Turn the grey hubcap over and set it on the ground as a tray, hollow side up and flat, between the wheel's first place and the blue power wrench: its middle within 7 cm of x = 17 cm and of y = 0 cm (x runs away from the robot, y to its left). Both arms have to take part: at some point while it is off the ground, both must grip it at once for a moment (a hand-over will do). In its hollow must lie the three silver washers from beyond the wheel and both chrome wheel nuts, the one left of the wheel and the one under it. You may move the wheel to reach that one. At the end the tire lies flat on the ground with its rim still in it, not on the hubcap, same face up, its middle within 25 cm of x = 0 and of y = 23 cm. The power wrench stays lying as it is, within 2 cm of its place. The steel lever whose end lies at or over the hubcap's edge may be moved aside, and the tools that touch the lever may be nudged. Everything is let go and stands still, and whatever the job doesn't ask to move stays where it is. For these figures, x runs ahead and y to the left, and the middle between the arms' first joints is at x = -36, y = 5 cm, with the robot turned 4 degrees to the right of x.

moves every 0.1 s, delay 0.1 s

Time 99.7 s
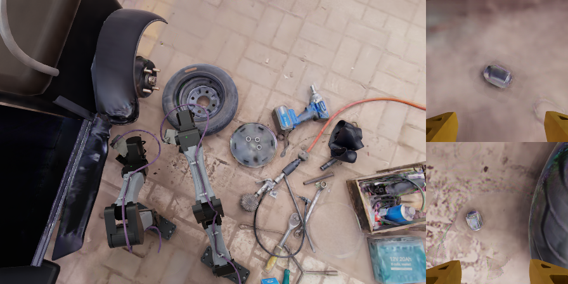C578 R470798309485598511518492598042 L402811307446570547566501575055

R503531487489496491500 L503500506497504498500
R502529490491496492500 L503503503496503497500
R502525491492497493500 L504504501495503497500
R503521492493497494500 L504504501495503497500
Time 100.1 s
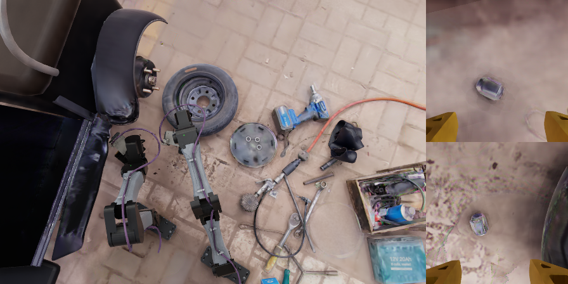C578 R470804308489599506515496599042 L402809310446568549567499574055

R503520492493497494500 L503505499495502497500
R503520492493497494500 L502507496494501497500
R503521491493497494500 L502508493494501498500
R503521489493497494500 L501506493495500499500
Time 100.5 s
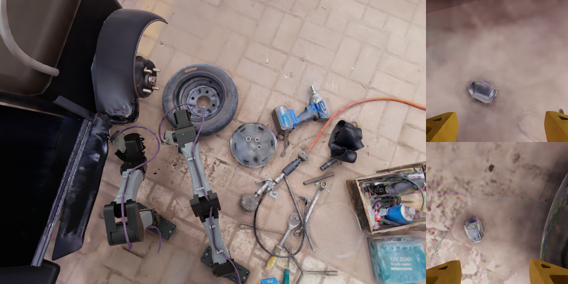C578 R469807310490599505514496599042 L402809311449570550569499573055

R503518489493497494500 L501503496
R504517489493497494500 L500501498
R504516489493498494500
R505515488493498494500
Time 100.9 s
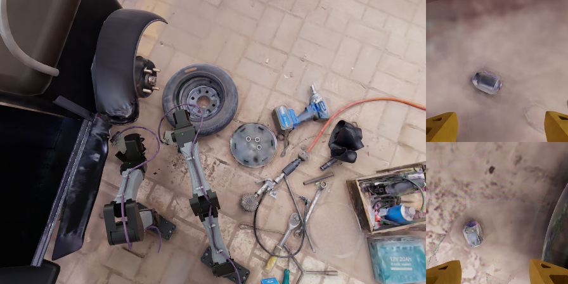C578 R469808310491599505513496599042 L402811309450573547569501572055

R505513488493498495500
R505512489494498495500
R504511490494498496500
R503508493496499497500
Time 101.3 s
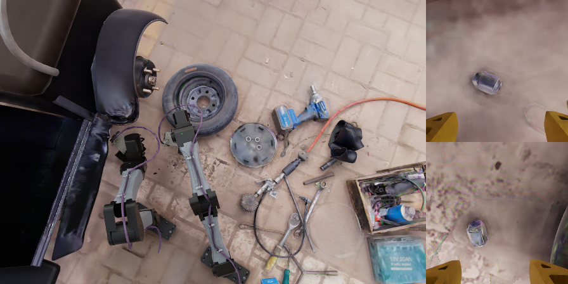C578 R469810308493600502512499599042 L402810309450572547569501572055

R502504495497499498500
R501500498
hold
hold
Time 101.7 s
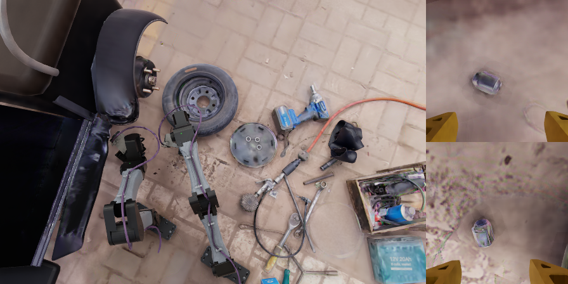C578 R470812307495600500511501599042 L402810309450572547569501572055

R501500496
R501501495
R501501495
R501501496
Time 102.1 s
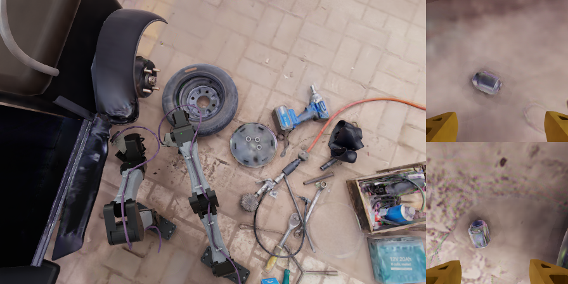C578 R470812308495600500511500599042 L402810309450572547569501572055

R501501496
R501501496
R501501496
R502510493499496498500 L491507502503506502500
R503518490499492497500 L485515504505512504500
R501512497503492498500 L487517502504512503500
R494497522515491503500 L492521501503516503500
R493501524516490503500 L496515507506518503500
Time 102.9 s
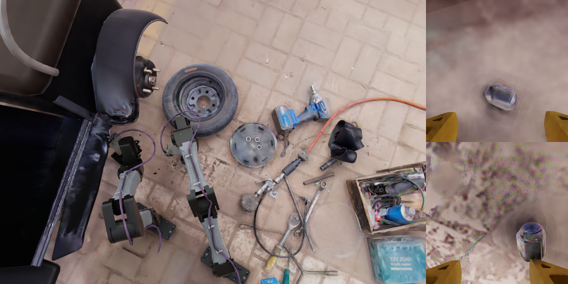C578 R472819298502599485505515599042 L397814309449570550572502570055

R494504523515490503500 L495514507506518503500
R493506523514492502500 L498512506505516502500
R493509523513494503500 L502508509505514501500
R493512523512497503500 L505507508505511501500
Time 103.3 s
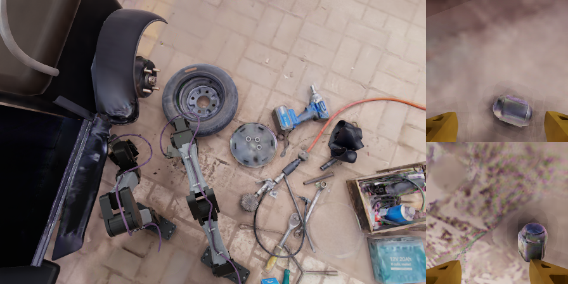C578 R473819298503599488497512599042 L393818310452566557578502563055

R492514522511498504500 L506509505503508500500
R492516522510499503500 L506511503502507499500
R492519522510499503500 L505511502501505498500
R492522522510499503500 L504511501501505498500
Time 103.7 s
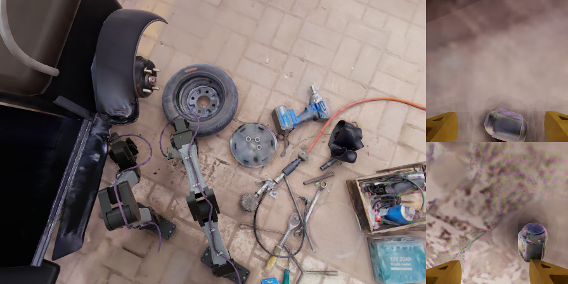C578 R473820298503599489496511599042 L392820313454564561581502559055

R492522521510499503500 L504508501501505498500
R492522521509499503500 L504504501502505499500
R492521521509499503500 L505502500502504499500
R492521521509499503500 L505502500502504499500
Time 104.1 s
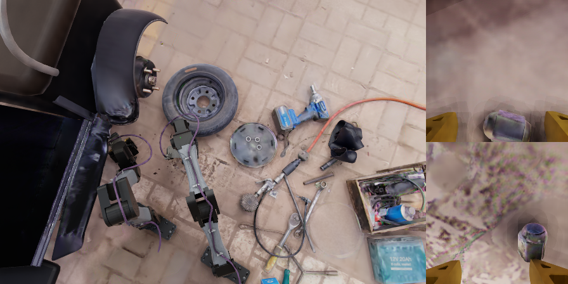C578 R473820298504599490496510599042 L392821313454565561581502559055

R492521521509499503500 L506503499501504498500
R492522521509499503500 L506504498500504498500
R492521521509499504500 L506504497500504498500
R492521521508499504500 L504505496
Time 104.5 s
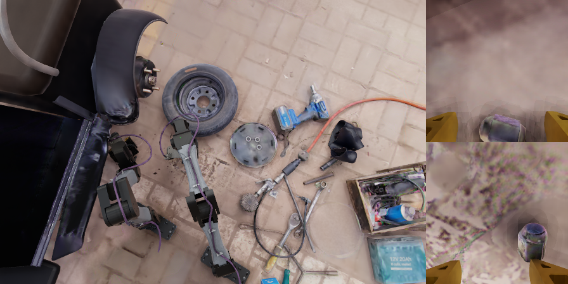C578 R473820298504599490496510599042 L392821314455564563582501557055

R492521521508499504500 L503504497
R492521521508499504500
R492521521508499503500
R492521521508499503500
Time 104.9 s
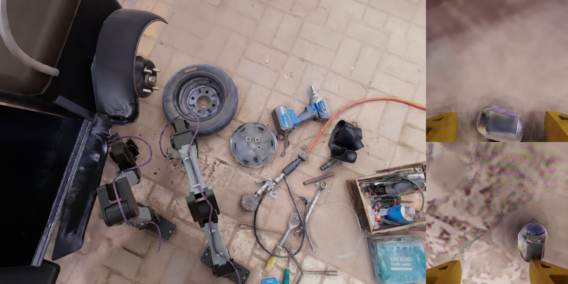C578 R473820298504599491495510599042 L393822313458564564583500556055

R492521521508499504500
R500500500500500500500 L500500500
hold
hold
R499502505
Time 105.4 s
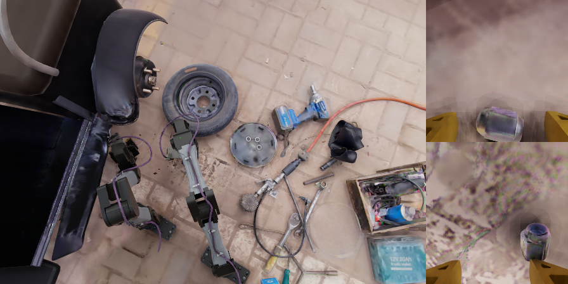C578 R473819296504599488495512599042 L393822314458564564583500555055

R497502509504500501500
R497502510504500502500
R497501510504500502500
R497501510505500502500
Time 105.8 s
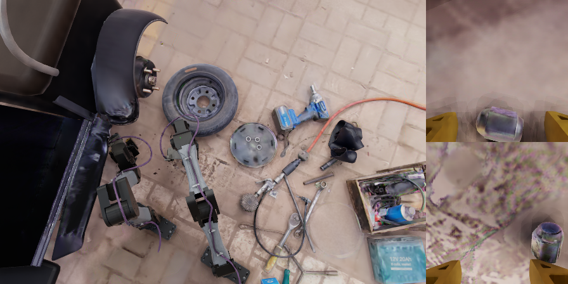C578 R474820295505599487495513599042 L393822314458564564583500555055

R497500510505500502500
R498499508504500501500
R498500507504500501500
R497493509505500502510
R496487511506500502510
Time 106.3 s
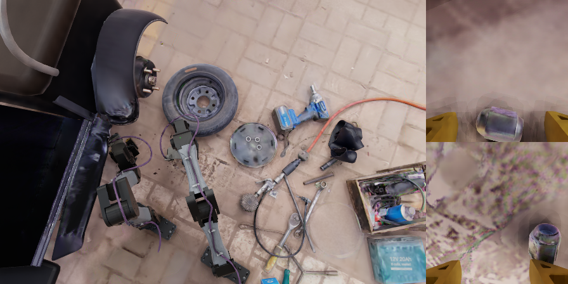C578 R473820296505599488495513599044 L393822314458564564583500555055

R494488517511500504505
R493490521516499506500
R492490520519499507500
R491489524523499508500
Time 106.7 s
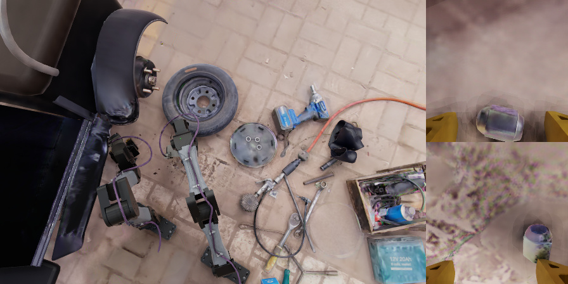C578 R472820300502600497495504600052 L393822313458565563583500555055

R491489523519499507500 L499498501
R492488519514499506500 L500499501
R495490512508500504500 L500499501
R497494505505500503500 L500498502
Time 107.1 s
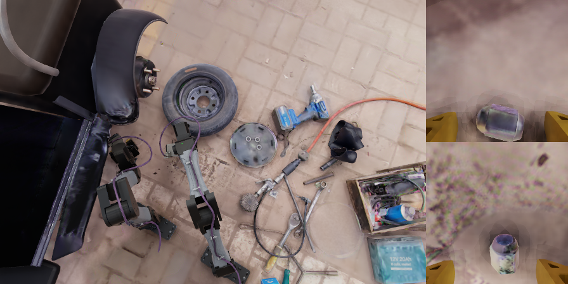C578 R471821305497599512494488599052 L393822313458565563583500555055

R499494500503500502500 L499498501
R499496498 L499498501
R499495499 L499499501
R499495499 L500498501
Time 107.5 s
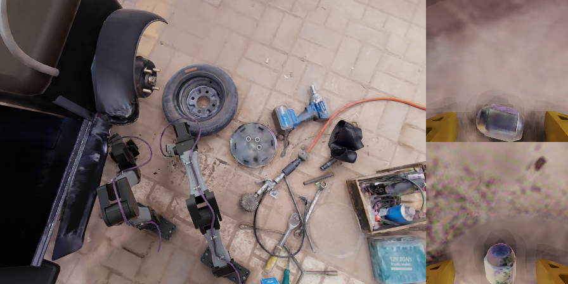C578 R470824306497599513494486599052 L393822313458565563583500555055

R499497499 L500498502
R499500499 L500499501
R499502499
R499502499 L499498501
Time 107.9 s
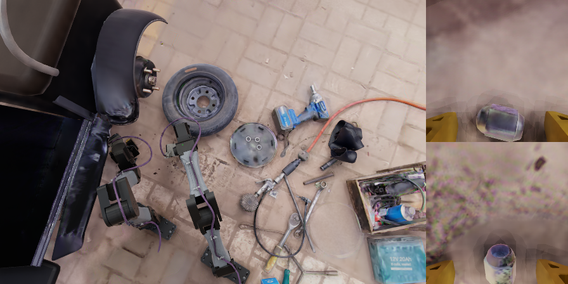C578 R470824306497599514494486599052 L394822313458565563583500555055

R499502499
R499502499
R499502499
R499502499
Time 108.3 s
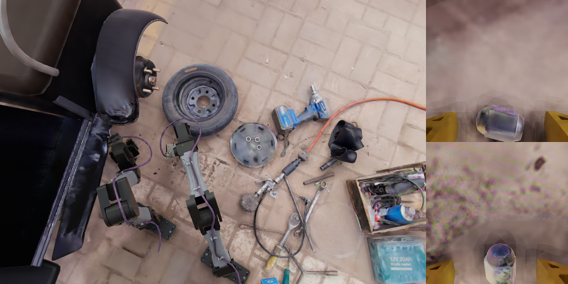C578 R470824306496599515494485599052 L393822313458565563583500555055

R499502499
R499502499
R499502499
R499502499
R499502499
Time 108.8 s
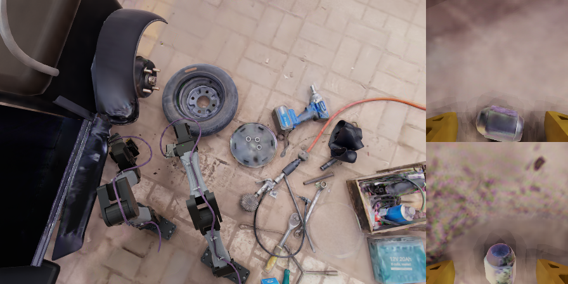C578 R470824306496599515494485599052 L393822313458565563583500555055

R499502499
R499502499
R499502499
R499502499499500501460 L500500500501500500460
R499502499499500501460 L500500500501500500460
R499502498499500501468 L500500500501500500464
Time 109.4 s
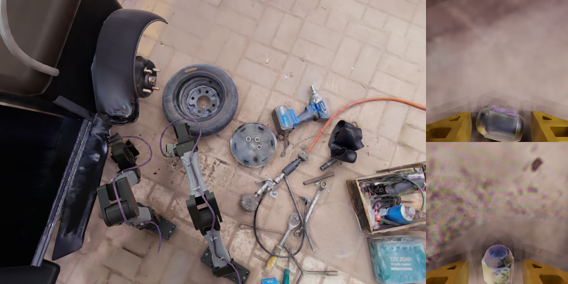C578 R470824306496599516494484598026 L393822313458565563583500555033

R500502496498500500482 L500500500501500500470
R500501496498500500482 L500500500501500500470
R501501496498500500482 L500500500501500500470
R501486494
R502471493
R502467493
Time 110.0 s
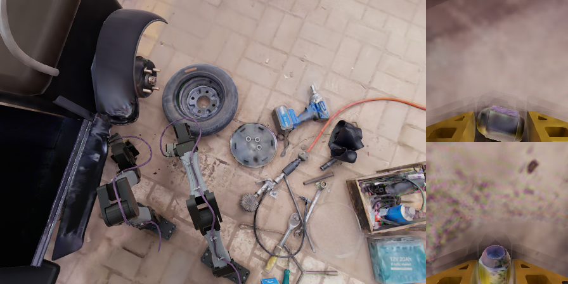C578 R470824306495599516494483598019 L393822313458565564583500555030

R503453492
R504440496501502501490
R504440499503502501490 L501502498
R510439498504505502490 L501503498
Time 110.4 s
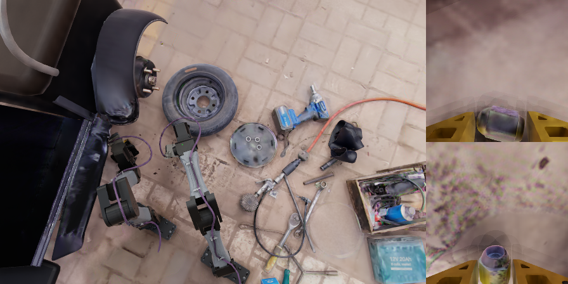C578 R470818305496599512494487599019 L393821314457563564583500555030

R516441495504509503490 L501503498
R525448496503514504490 L501503498
R531453499504518505490 L501503498
R537461500505522506490 L501503498
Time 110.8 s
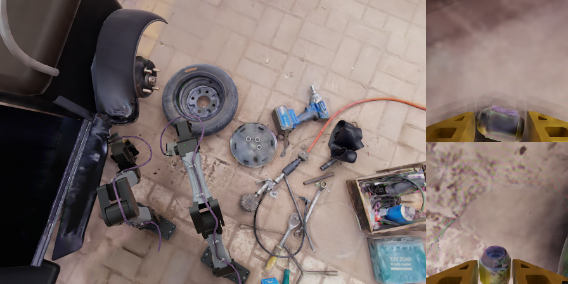C578 R474810304494599514500486599019 L393821314457564564583500555030

R540469499504524507490 L501502499
R541476499504526508490
R540478504506527508490
R540478507508528508490
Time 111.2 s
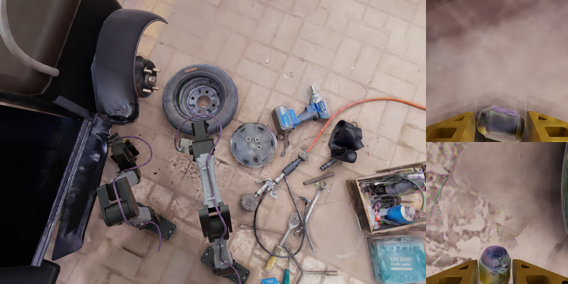C578 R487806302493599513522489597019 L393822314458564564583500555030

R539477509509528508490
R539475511510529509490
R539475511510529508490
R540475511510529508490
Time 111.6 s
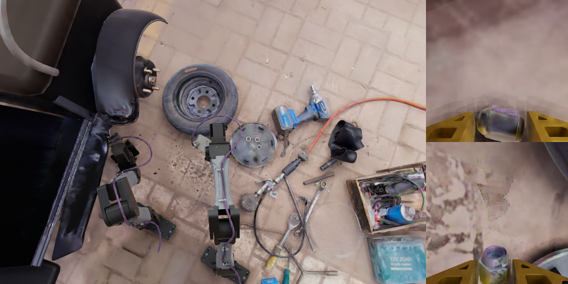C578 R500807302491598516548490587019 L393822314458564564583499556030

R539476511510528508490
R538476511510527508490 L505489492
R536476510510526507490 L509477485
R528475510509521505490 L511473483
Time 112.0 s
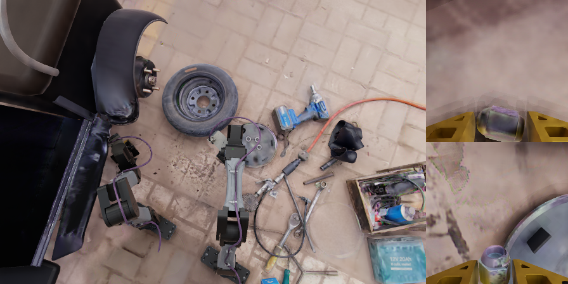C578 R513807302490597521570492571019 L394821313458564564583499556030

R526475510509520505490 L511472476499501501490
R528475510510521505490 L514482466495503500490
R527475510509519505490 L515492462493503499490
R529475509509520504490 L521495463492507499490
